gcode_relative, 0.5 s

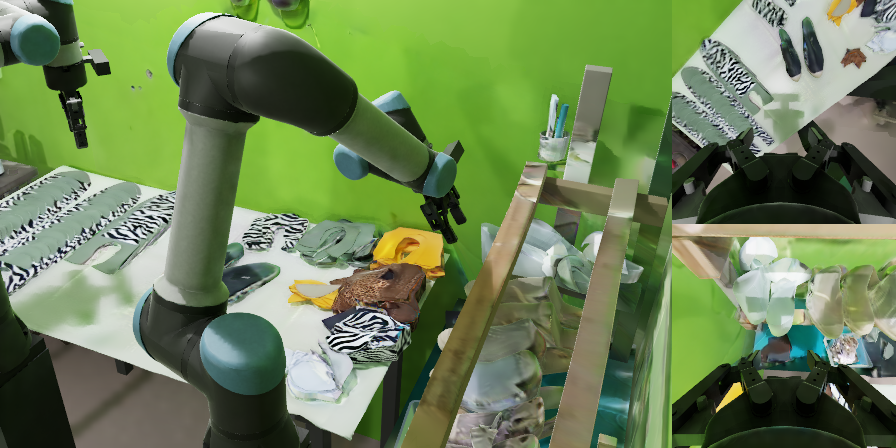R 557 -442 207, 2 -55 -84, -100 -4 0, 72. L 328 286 371, 0 0 -100, -64 -77 0, 85. Camera -633 -706 937, 78 35 -52, 41 -91 0

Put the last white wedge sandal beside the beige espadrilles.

T1 G91 G1 X-0.2 Y37.0 Z18.9 A-0.9 B-0.3 C-1.3 S84.6
